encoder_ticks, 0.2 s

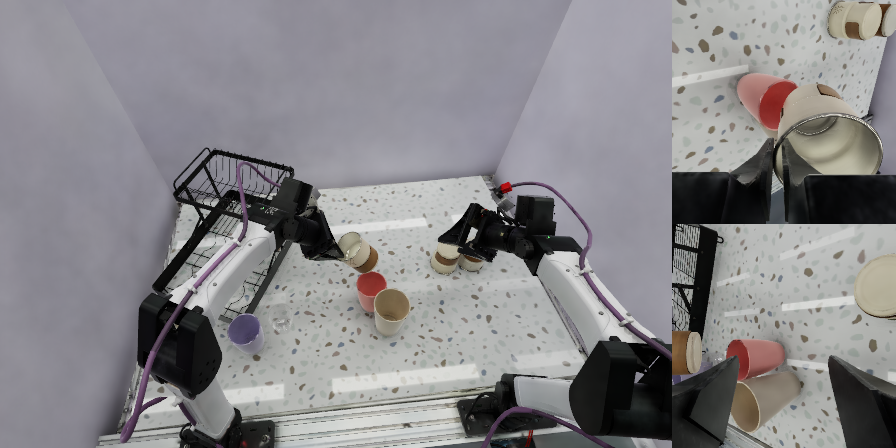R joints -9 73 56 -24 -33 25, 341 -251 208, 70 44 -56, -3 -77 -64, 75. L joints -28 100 91 -45 20 -42, 338 32 212, 31 -56 -77, 1 -80 59, 7. Camera -108 56 873, 63 -3 -78, -9 -100 -3
1941,2880,2682,1770,1672,2327,75,1728,3189,3078,1537,2277,1576,7

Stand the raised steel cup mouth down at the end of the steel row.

1921,2832,2696,1812,1530,2473,75,1733,3155,3032,1739,2406,1452,0
